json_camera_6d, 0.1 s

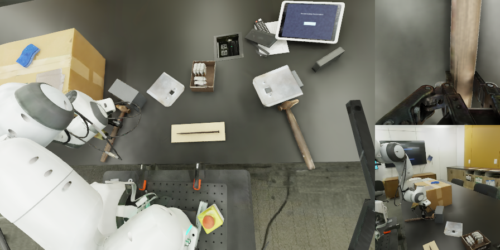R -365 0 1072, 19 28 94, -92 -28 27, 30. Camera 954, -20 -28 -94
{"arm": {"position": [-0.365, 0.000, 1.072], "rotation": [-0.340, 0.918, -0.205, -0.920, -0.280, 0.274], "gripper": 0.030}}

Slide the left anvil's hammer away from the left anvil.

{"arm": {"position": [-0.369, 0.001, 1.060], "rotation": [-0.339, 0.918, -0.204, -0.921, -0.279, 0.273], "gripper": 0.000}}
